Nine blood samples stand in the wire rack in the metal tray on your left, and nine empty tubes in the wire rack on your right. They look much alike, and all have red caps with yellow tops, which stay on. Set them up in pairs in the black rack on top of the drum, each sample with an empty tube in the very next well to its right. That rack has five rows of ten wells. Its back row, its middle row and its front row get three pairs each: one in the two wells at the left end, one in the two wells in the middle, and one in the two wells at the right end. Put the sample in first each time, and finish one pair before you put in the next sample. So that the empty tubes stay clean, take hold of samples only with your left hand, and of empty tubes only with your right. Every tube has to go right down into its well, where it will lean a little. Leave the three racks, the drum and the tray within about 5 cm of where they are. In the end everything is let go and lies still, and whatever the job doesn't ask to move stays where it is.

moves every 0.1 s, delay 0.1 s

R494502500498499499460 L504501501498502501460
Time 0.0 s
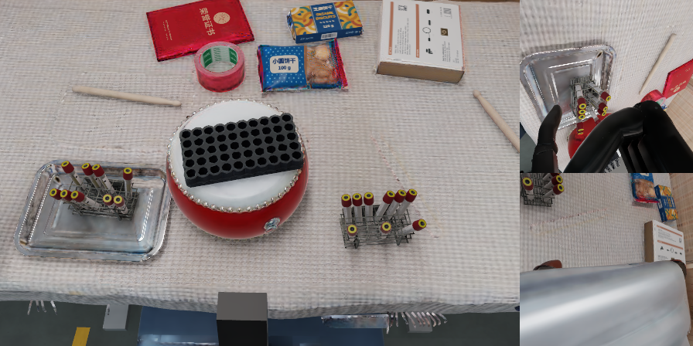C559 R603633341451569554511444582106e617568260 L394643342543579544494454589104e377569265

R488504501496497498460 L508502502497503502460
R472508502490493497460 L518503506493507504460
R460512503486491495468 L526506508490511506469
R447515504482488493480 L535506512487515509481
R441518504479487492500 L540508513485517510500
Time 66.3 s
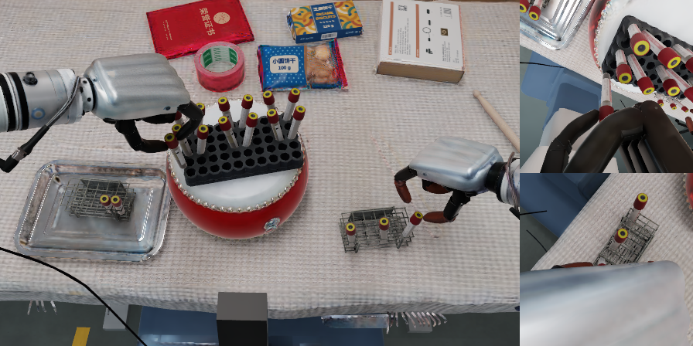C559 R560657330467589469437503577029e606549289 L471624339526593475583492555015e401527295

R502502499 L503501499
hold
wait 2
R501500501496500503500 L499503500498500498490
R501501502493500507500 L499506499496500497490
R502504503495499506500 L499512500
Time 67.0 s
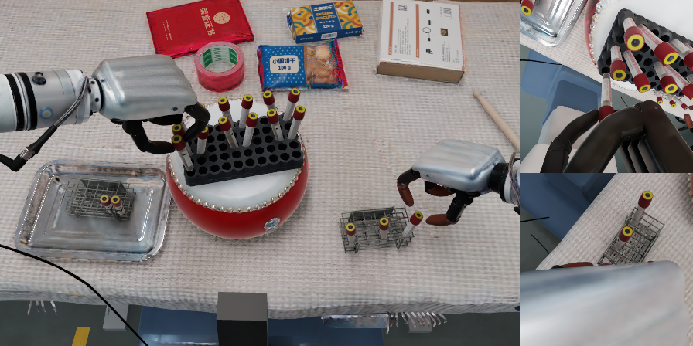C559 R562658331462585464437505577029e606550290 L472625338528592471583491555015e401528296

R500505500496498504500 L500514500
R499503499498499502500 L500510500
R498505499 L500507501
R498507499 L500506501
R499507499 L500506500
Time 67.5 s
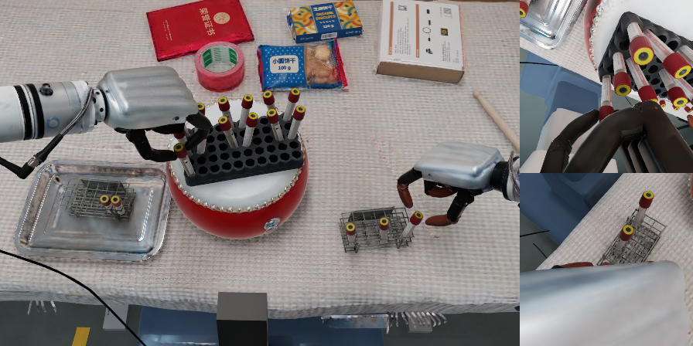C559 R561661330460583460436505576030e605553292 L472629338528591471583492555015e400532299

R499504501 L500504501
R499504500 L500502501
R499505501
R499506500
R499504500
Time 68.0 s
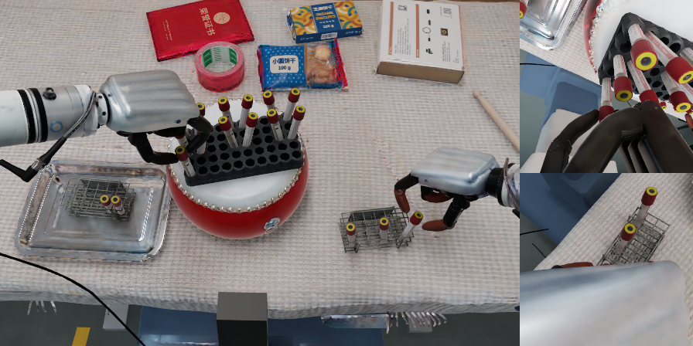C559 R561663330460583460436505576030e605556293 L473630338529591471583492555015e400534300

R500503501
R500501501500500500468
R500500501500500500468
R500500501500500500491
R500500501500500500491
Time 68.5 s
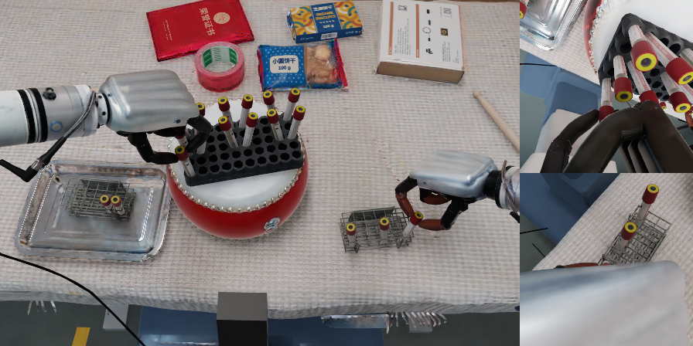C559 R561664329460583460436506576014e605556292 L472630338529591471583492555015e400534300

R499500501500500500491
hold
R499492500504500497491 L500500500500500500524
R499484500507500495491 L500500500500500500524
R503474503504501497491 L501499497502500499516
R506469505 L502498494503501499505
R499460507 L503496485506500497500
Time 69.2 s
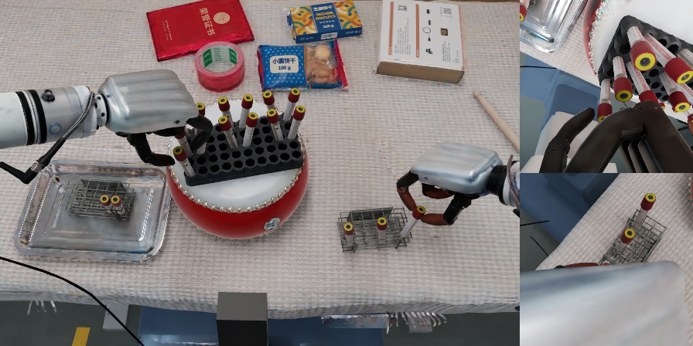C559 R561657330463586465436504577014e605549290 L472630338529592473583490555028e399534299

R492455507501498499491 L502494481510500497500
R472454510503495500491 L492497476509497496500
R456456510503493500491 L481500477510495496500
R441461509503492501491 L470511483508490498500
R439467511503492500491 L465518490506487499500
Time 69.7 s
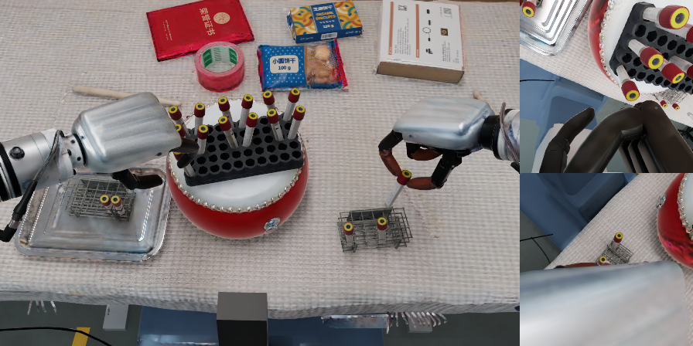C559 R547635333465587465430501572014e599532289 L467630330532594493581477554028e391541293

R435474508503491500491 L462527499503484502500
R433477509504490500491 L462532506501483504500
R431482506502490501491 L465536510498482505500
R430485506502489501491 L466536512497481506500
R430491506503488501491 L472532512497482505500
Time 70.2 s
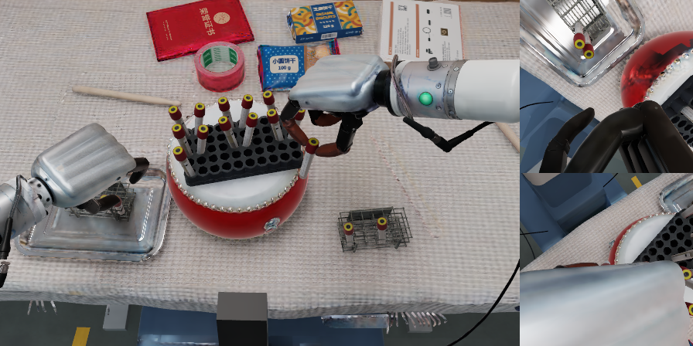C559 R513623337471589464419497559014e588527296 L448644332524597505564480574028e383557286

R429495506503488501491 L476529511497484504500
R440502503502490500491 L482524508497488503500
R450505503502491500491 L485519507497490503500
R468506502501495500491 L491512505499493502500
R479504501501496500491 L495507503499496501500
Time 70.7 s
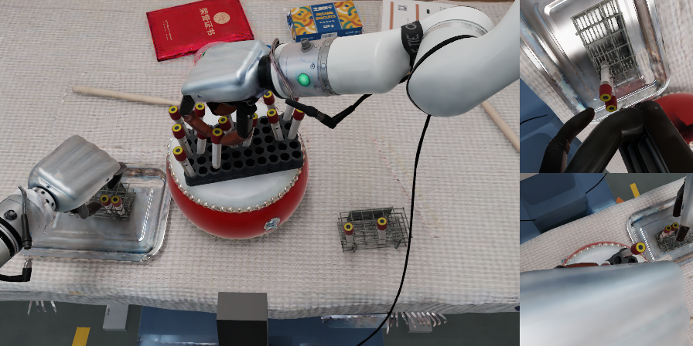C559 R484623340477591465410494543014e572532309 L437657336515599506547488588028e383568285

R491502500 L499503501
R498501500
hold
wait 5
R499503500502501499491 L500503501
R499506499504501498491 L499506502
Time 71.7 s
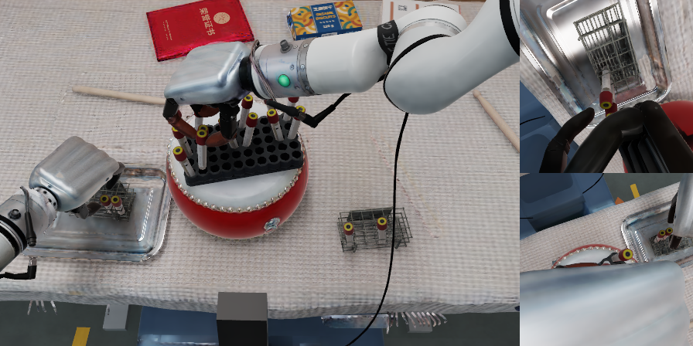C559 R480624341478591465409494541014e569534311 L436658337515599505545489589028e383570286

R498508498 L498508502
R499509500 L499507502
R500509501 L499506501
R500507501 L499505501
R500506501 L499505501
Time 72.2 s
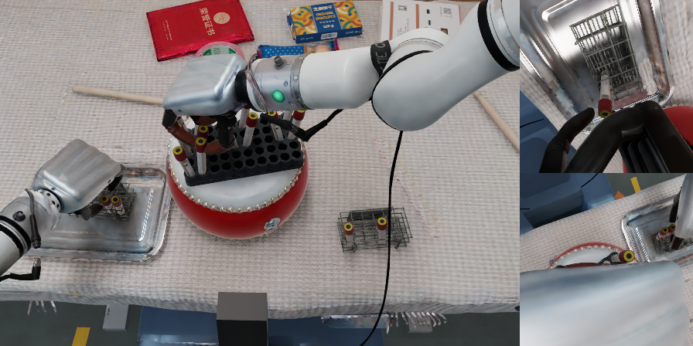C559 R479628340479592468409494541014e565534312 L436662338515599505545489589028e384572286

R500507501 L499506500
R500507501 L499506500
R501505501 L499504500
R501503501 L499502500
R501502501 L499502500501500500469
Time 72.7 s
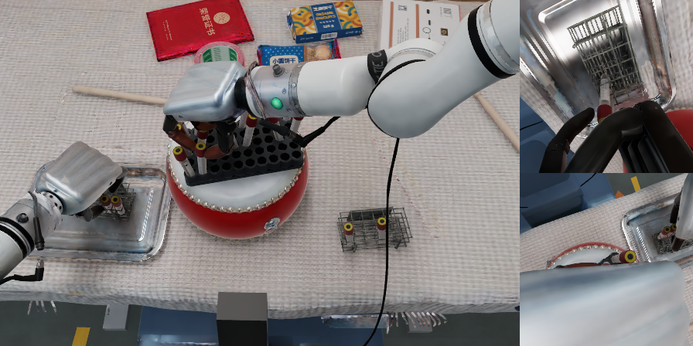C559 R479630340479592468409494541014e564536313 L436663338515599505545489589028e384573286

L499501500501500500469
L499501499500499500489
L499501499500499500489
L499500499500500500489
hold
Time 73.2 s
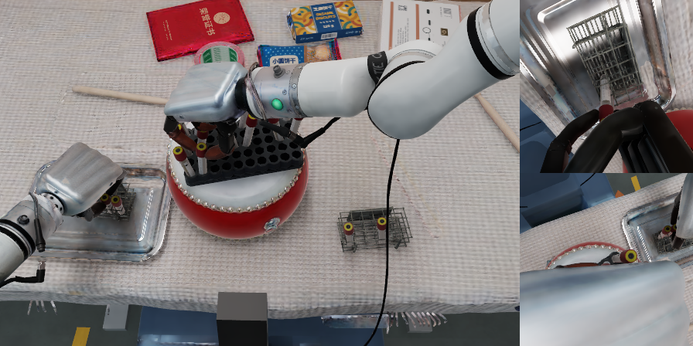C559 R479630340479592468409494541014e564536313 L436664338515599506544488589015e384574286

hold
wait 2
R500499500500500500526 L499495500499500499490
R500499500500500500526 L499489500497500498490
R500494499501501502517 L501480500
R501489498502503504505 L502473500
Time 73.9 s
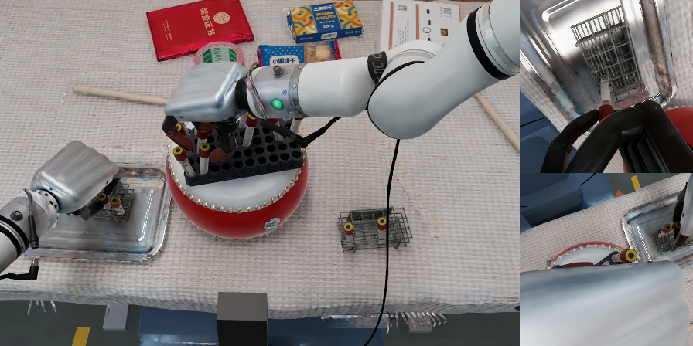C559 R479630340478592468409493542029e565535313 L435660338516599503544490589015e384568286

R507484496503507507500 L504468499501501499490
R513481495504509509500 L504465500501503498490
R529492494503511507500 L512458498500509495490
R542503494502511504500 L519451496498514493490
R553518492499510499500 L530453493496518492490
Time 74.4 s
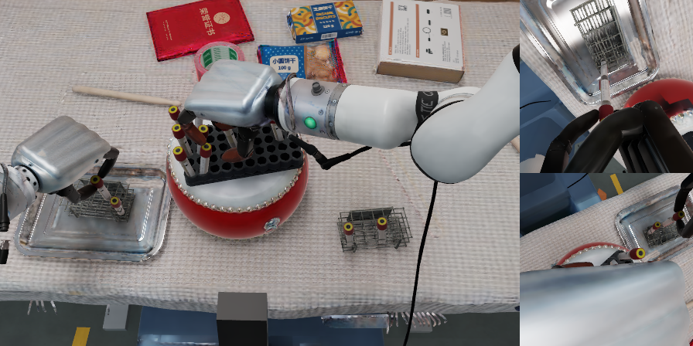C559 R490626336465591477417481553029e571535310 L441641336526597499552487585015e384550285

R557524492499509496500 L539459492495520492490
R559530490498508493500 L548467490495519492490
R557532490497507491500 L551472492495518493490
R556533491496507489500 L556478495494515494490
R556533491495507488500 L558482500496513496490
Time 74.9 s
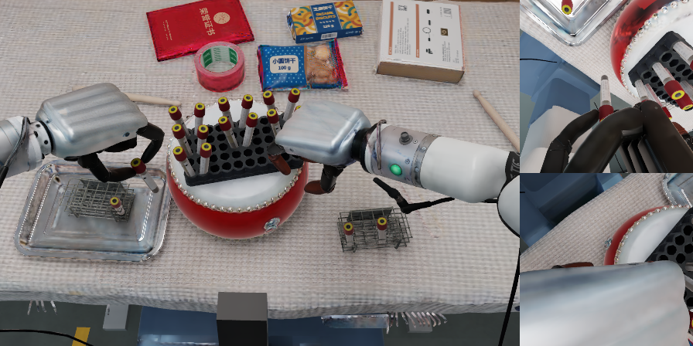C559 R516639332473594479423492563029e583540308 L462626332537591480571487569015e391533287

R554533490495506488500 L558488507497508497490
R553533491495505487500 L555493512499504500490
R543528492495504489500 L543498516500500502490
R535523493495504491500 L533501517502497503490
R523515495497502494500 L519503515502496503490
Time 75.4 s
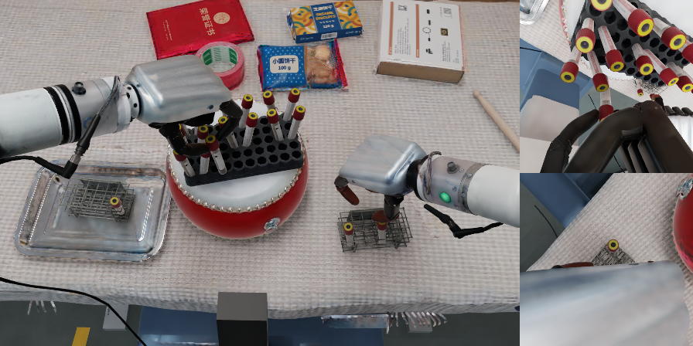C559 R542655328492596472430514570029e587542306 L486623340533592478576488564015e402533301

R515510496498501496500 L512502508501497502490
R506504498 L506501504
R502502498 L504500500
hold
hold
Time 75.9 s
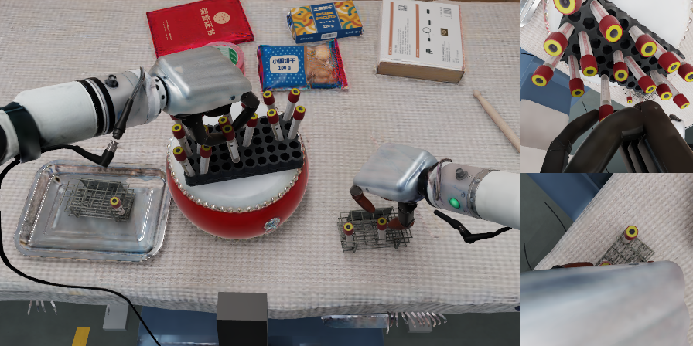C559 R546658328495596471431518570029e588543306 L489624342532592480574489566015e408533306

hold
R500503499 L501503499501501499490
R501506499 L501506499
R502508500 L500509500
R501508500 L501509500
R501507499 L501508500
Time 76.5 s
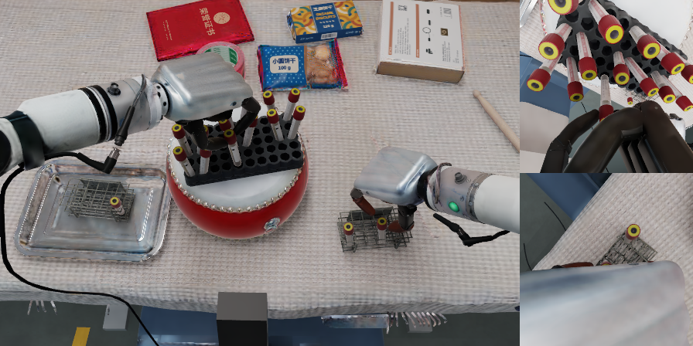C559 R546660327495595471431518570029e588545307 L489626342533592480574488566015e408536307

R501505500 L501506500
R501505500 L500506501
R500505500 L500507500
R500506499 L500507500
R501504500 L501504500
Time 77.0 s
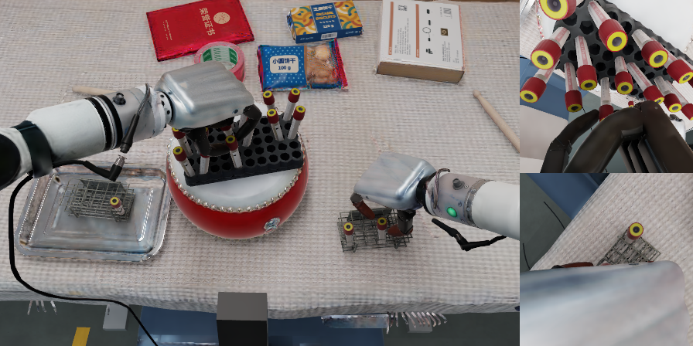C559 R547663327495595471431518570029e588548307 L490630342533592480574488566015e408539309

L500502501
R500500500500501500468
R500500500500501500468
R499500500500500500491
R499500500500500500491
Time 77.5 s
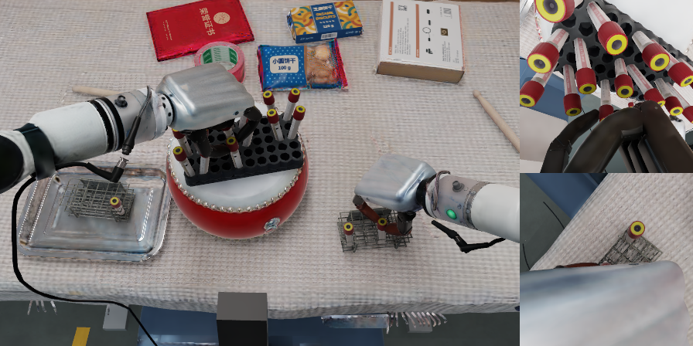C559 R547664327495595471432518571014e589549307 L490630342533592480574488566015e408540309

R499500500500500500491
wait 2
R501494500501500504491 L500500500500499499524
R502488501502500508491 L500500500500499499524
R503479503502500505491 L502494496501501498516
R501473503 L504489494502503497505
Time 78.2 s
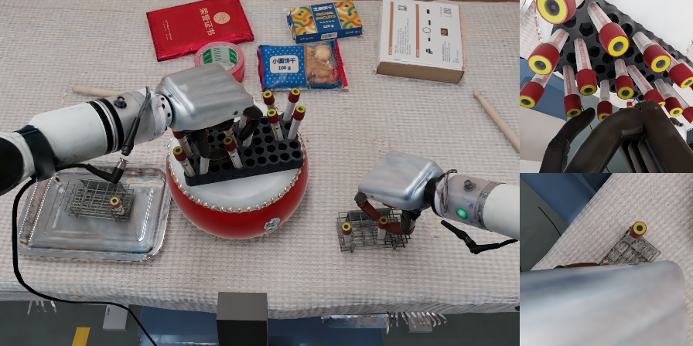C559 R547661327489595471431513571014e591547304 L490630342534592480574487566027e407541309

R496467504 L493481494503502495500
R495464504500499500491 L482478495504502494500
R481460508498499502491 L459485499505499497500
R469457512497499503491 L442493502506497500500
R456459514498498504491 L434510503506494504500
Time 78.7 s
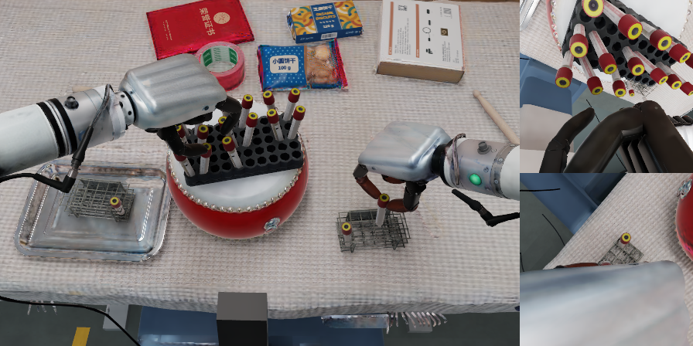C559 R542643329486594469431513571014e588531298 L481622338541590484575478563028e397539299

R452464515498499505491 L435522502506493507500
R447468515498500506491 L445537498503492509500
R447470516499500506491 L452546496503492511500
R447475517501501507491 L462552493501492511500
R448481517502501507491 L467554493500492512500
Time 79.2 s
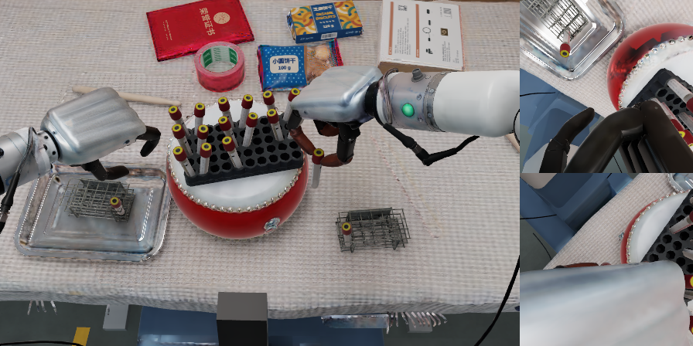C559 R514625337475591466429507570014e575520298 L450641338523597497570485570028e387546290

R456491516503502506491 L475546494500493510500
R464498516504502505491 L481538494500494507500
R478503511502502503491 L488525497500496504500
R487503508502501502491 L492516498499497503500
R495502504 L496506500
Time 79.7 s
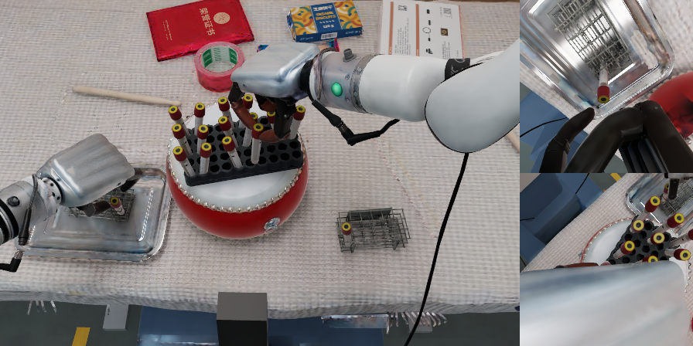C559 R498623343468590471431499572014e564521303 L442657336511599498566494575028e385559290

L499502500
hold
hold
hold
hold
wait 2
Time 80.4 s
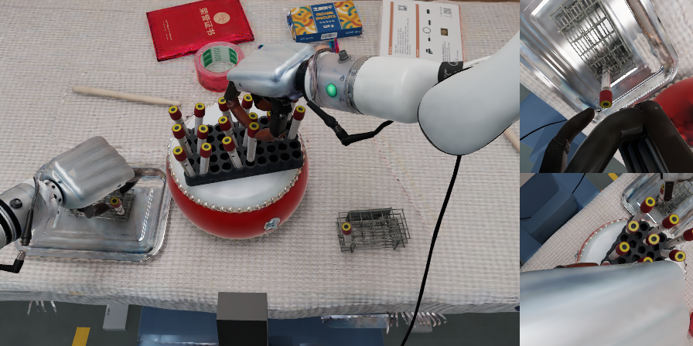C559 R498624344467590472431498572014e563522305 L441658336510599498565495576028e385561290

R500503499501500501491 L499502501
R499506499502501501491 L499505501
R499509497 L499508502
R498508499 L500508501
R499508499 L499507501
R500506500 L500505500
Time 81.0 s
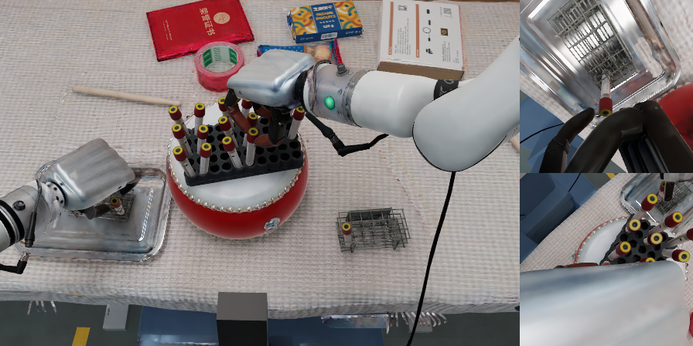C559 R497627344466590474431496573014e562525307 L440661337510599498565495576028e385563290

R500506500 L500505501
R499506500 L500505501
R499506499 L499505501
R499504499 L500504500
R500502500 L500503499
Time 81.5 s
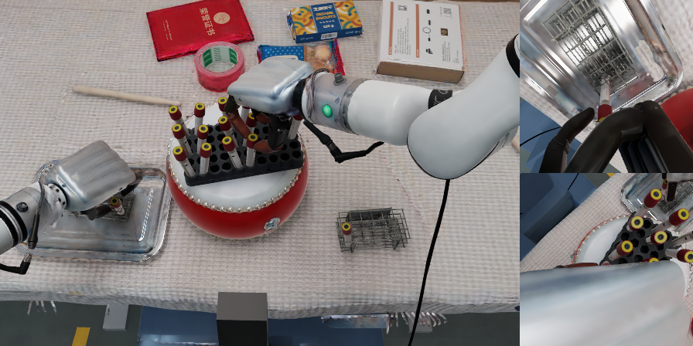C559 R497630344466590474431496573014e561528309 L440664337510599499565495576028e385565290

L501501499500501500469
L500501499500500500469
L500501499500500500489
L500500500500500499489
L500500500500500500489
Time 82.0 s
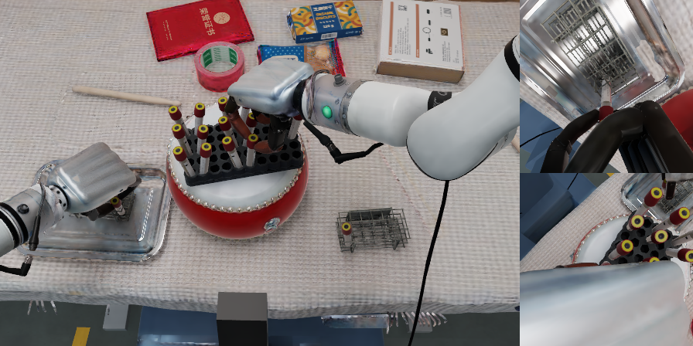C559 R497630344466590474432496573014e561528309 L440664337510599499565494576014e385566290

hold
hold
hold
hold
R500500500500500500526 L500493500499500498490
R500500500500500500526 L501486500498500497490
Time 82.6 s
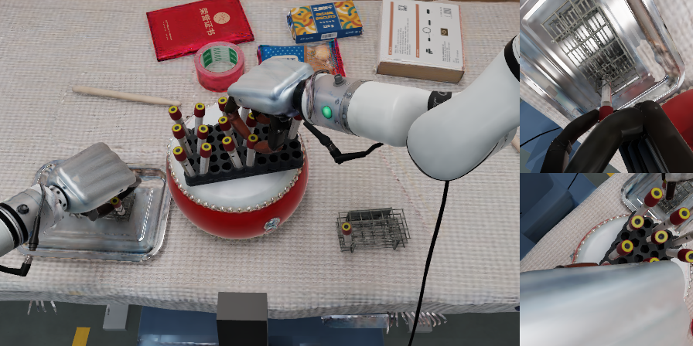C559 R497630344466590474431496573015e561528309 L440663337512599497565494576014e385563290

R499497499500499501517 L501476499
R499494498501499502505 L503470498
R500486497503498503500 L505462499499502500490
R500480495504497503500 L507456500498503500490
R508482495505497503500 L513445504498505499490
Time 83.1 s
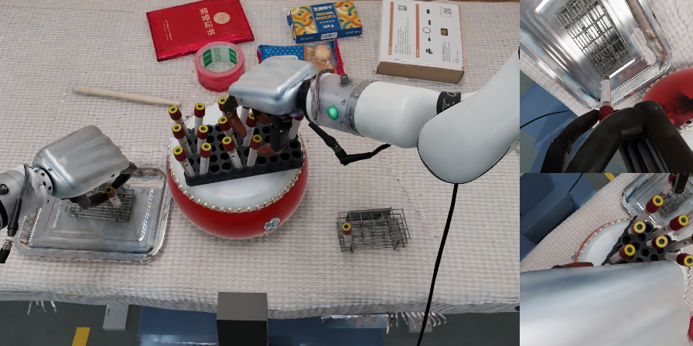C559 R497627342465590474430493571029e564527308 L442650336514599495566495575014e386550289

R515488493505496502500 L519438506496506498490
R526502491503496500500 L526436510496508498490
R532511490502496498500 L530438511496509499490
R535523488500496495500 L538443509496508499490
R533529487500496494500 L542447509496507499490
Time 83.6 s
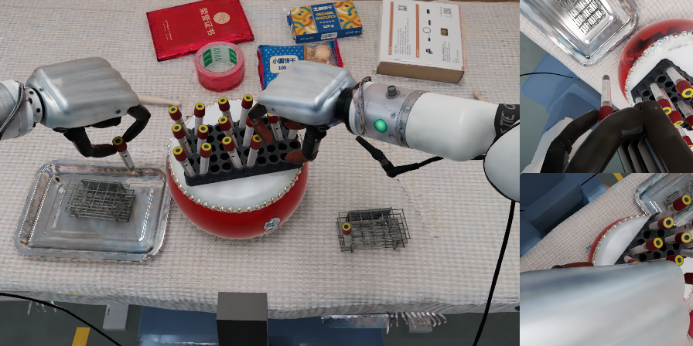C559 R508627338466591477425489565029e575529305 L455621338520596481572498569014e397522283

R531535486498497492500 L553462503495506496490
R528537484497497492500 L559474501496505496490
R526536485497497491500 L567494494493502493490
R526536484496498491500 L568508492494501493490
R522532486497498492500 L566525494494496493490
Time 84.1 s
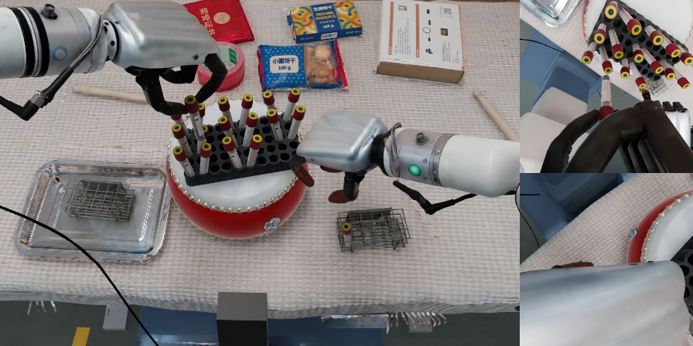C559 R524646330483594471421504561029e580537308 L485608340528592471576497565014e410517290

R519529487497498492500 L563533501498495494490
R514522490497498494500 L544535509501495497490
R512518492498499495500 L530531515504495500490
R508512495499499497500 L517521514504496501490
R505508497 L511514508503498500490
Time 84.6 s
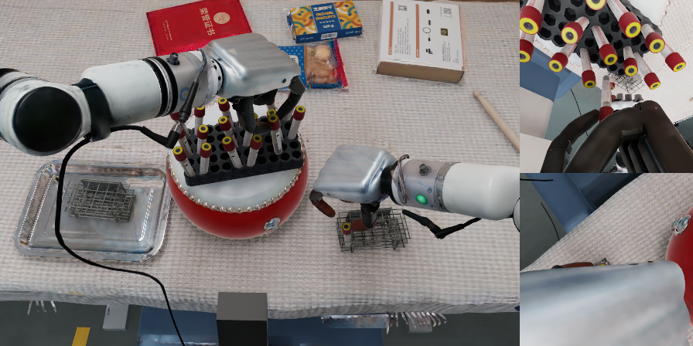C559 R531656325493594468420514558029e580543311 L505621344534591476570492571014e430525310

R503503500 L504506504
L501503501
hold
hold
hold
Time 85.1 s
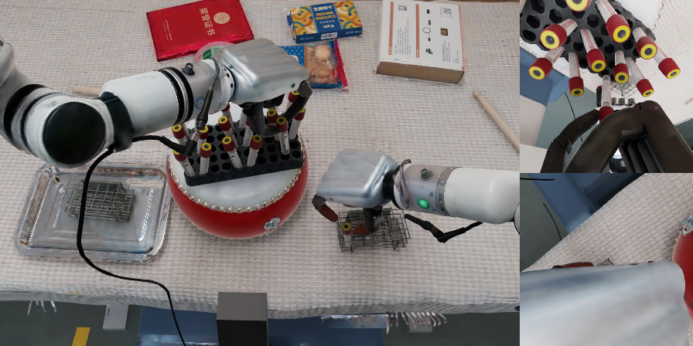C559 R532658325494594467420515558029e580545311 L507624346535591478569491571014e435529313

hold
R500503500 L499501498502498500490
R501506501500500499500 L498501496504495500490
R502509500 L499504494503495500490
R502511500 L501505495502496500490
R501510499 L501508498
R500507498 L502509498
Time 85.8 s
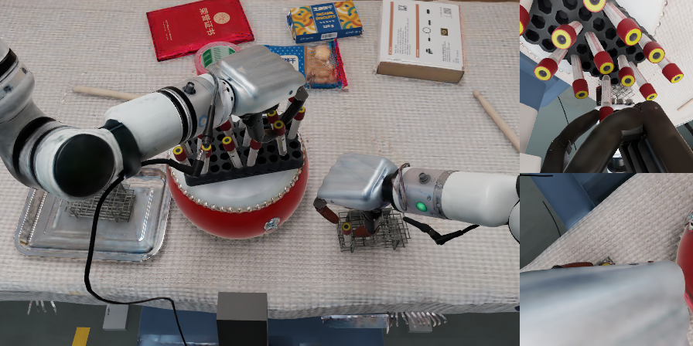C559 R533661325494594467420515558029e580547312 L506625345536592486564487575014e439532315

R500505499 L501509500
R500504500 L501506501
R500502500 L501505501
L501505500
R499501499 L501507500
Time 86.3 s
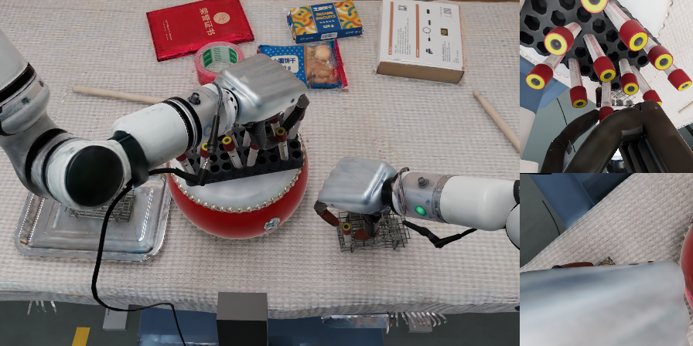C559 R533663325494594467420515558029e580550312 L507629345536592486564487576014e441536317

L501505500
R499501499500500500468 L500503500
R500500500500500500468 L500502500
R500500500500500500490 L500501501
R500500500500500500490
